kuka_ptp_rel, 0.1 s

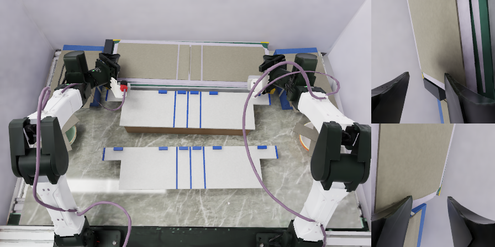R joints -3 121 84 1 -37 -106, 583 -265 134, 68 56 -47, 44 20 88, 54. L joints 3 122 84 2 43 107, 580 255 135, 64 -64 -43, -42 18 -89, 53. Camera 6 6 914, 41 1 -91, 2 -100 0

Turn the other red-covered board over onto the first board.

R: PTP_REL {A1 -0.02, A2 -0.15, A3 -0.20, A4 0.07, A5 0.18, A6 0.08}
R: GRIP(54.0)
L: PTP_REL {A1 -0.01, A2 -0.15, A3 -0.29, A4 0.12, A5 -0.20, A6 -0.17}
L: GRIP(54.2)
